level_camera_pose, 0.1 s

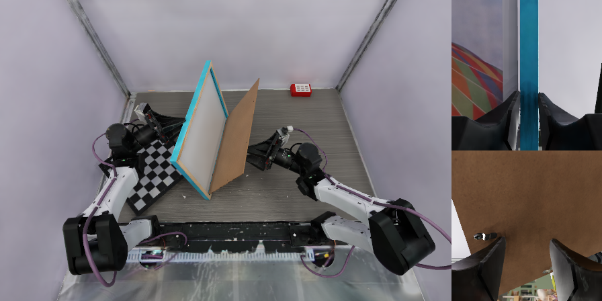R 58 627 348, -88 0 47, 0 100 -1, 49. L -152 539 413, 80 -9 59, -13 -99 3, 20. Camera 856, -2 87 50, 100 2 0
R514657337412500547500600499049 L462635353580491559487401503020

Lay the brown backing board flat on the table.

R524652339415502552501600497050 L462635353580491559487401503000
